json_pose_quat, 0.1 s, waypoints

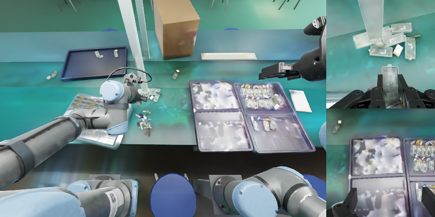R 369 -362 418, 46 0 -89, -1 -100 -1, 88. L 473 141 122, 46 -13 -88, -26 -96 1, 23. Camera 77 -2 766, 45 1 -89, 0 -100 -1
{"right": {"position": [0.369, -0.362, 0.418], "rotation": [0.003, -0.972, 0.005, -0.235], "gripper": 0.088}, "left": {"position": [0.473, 0.141, 0.122], "rotation": [0.036, 0.961, -0.128, 0.242], "gripper": 0.023}}

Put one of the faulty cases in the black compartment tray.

{"left": {"position": [0.485, 0.008, 0.087], "rotation": [0.033, 0.960, -0.120, 0.253], "gripper": 0.000}}
